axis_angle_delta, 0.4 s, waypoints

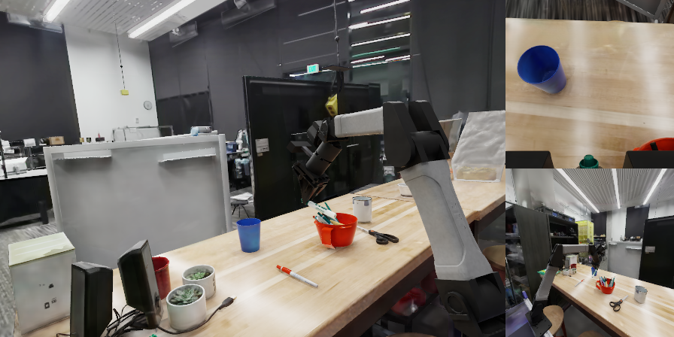R 462 -141 166, 64 12 -76, 9 -99 -8, 15. Camera -85 522 381, 77 -63 -12, -64 -76 -7

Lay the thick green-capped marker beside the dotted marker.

position: -2.6 5.8 -2.2; rotation: -0.23 0.92 -0.33 9.3; gripper: 0.0
